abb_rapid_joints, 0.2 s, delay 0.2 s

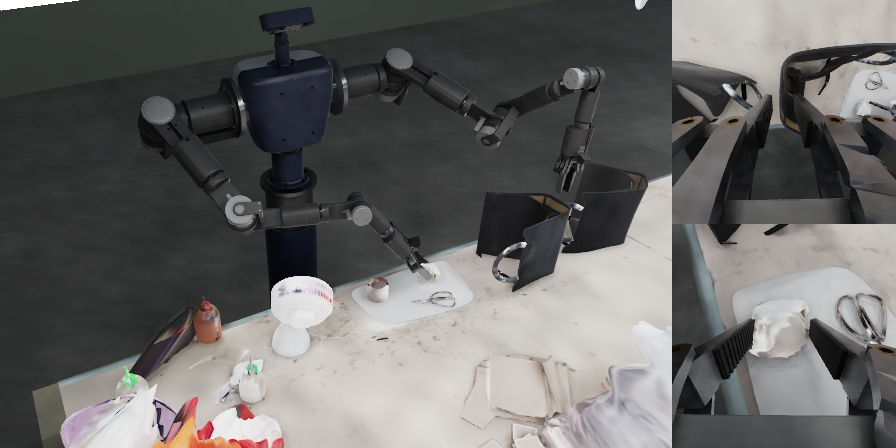R joints -36 108 16 -58 43 52 7, 450 254 28, 28 59 -76, 91 -42 0, 60. L joints -152 -58 99 -68 -40 126 -3, 547 655 262, 5 -13 -99, 4 -99 14, 26. Camera 1723 -726 1282, -73 38 -56, 46 89 0
T_ROB_R: MoveAbsJ [-35.6,107.7,15.6,-58.1,42.8,51.7,6.6], vmax, fine, tool0;
T_ROB_R: g_MoveTo 60.2;
T_ROB_L: MoveAbsJ [-151.6,-57.6,99.0,-68.2,-39.8,125.7,-2.6], vmax, fine, tool0;
T_ROB_L: g_MoveTo 25.9;

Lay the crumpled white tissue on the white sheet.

T_ROB_R: MoveAbsJ [-36.7,107.7,16.1,-57.1,42.4,50.9,4.9], vmax, fine, tool0;
T_ROB_R: g_MoveTo 74.8;
T_ROB_L: g_MoveTo 27.6;
